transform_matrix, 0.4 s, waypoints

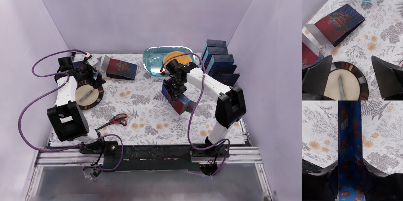R 272 -110 126, 15 16 -97, 63 -78 -3, 37. L 353 314 196, 64 -61 -47, -73 -67 -13, 85. Camera -220 27 942, 49 0 -87, 2 -100 1
right matrix: 0.762 0.629 0.154 0.272 0.608 -0.777 0.164 -0.110 0.223 -0.032 -0.974 0.126; gripper: 0.037
left matrix: 0.234 -0.734 0.638 0.353 -0.421 -0.668 -0.613 0.314 0.876 -0.125 -0.466 0.196; gripper: 0.085

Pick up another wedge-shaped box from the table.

right matrix: 0.571 0.804 0.168 0.264 0.731 -0.591 0.341 -0.102 0.374 -0.071 -0.925 0.150; gripper: 0.000
left matrix: 0.123 -0.846 0.519 0.331 -0.350 -0.526 -0.775 0.241 0.929 -0.086 -0.361 0.199; gripper: 0.080
